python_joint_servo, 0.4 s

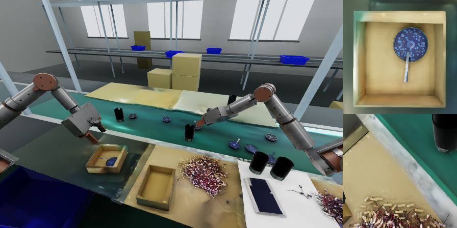R joints -33 59 65 -91 65 86 16, 715 -163 213, 39 58 -72, 56 -77 -31, 71. L joints -147 -50 127 -94 -82 99 40, 654 341 189, -1 -42 -91, -100 5 -1, 71. Torso joints 407. Base. Camera 146 0 618, 85 0 -52, 0 -100 0
right.servo_j([-0.575, 1.024, 1.140, -1.584, 1.129, 1.509, 0.273])
right.gripper.move(0.071)
left.servo_j([-2.560, -0.871, 2.213, -1.638, -1.433, 1.729, 0.693])
left.gripper.move(0.071)
torso.move(0.407)
base.move(0.000, 0.000, 0.000)

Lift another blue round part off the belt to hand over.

right.servo_j([-0.611, 0.984, 1.152, -1.596, 1.096, 1.536, 0.337])
right.gripper.move(0.072)
left.servo_j([-2.560, -0.871, 2.214, -1.638, -1.433, 1.729, 0.692])
left.gripper.move(0.072)
base.move(0.000, 0.000, 0.001)
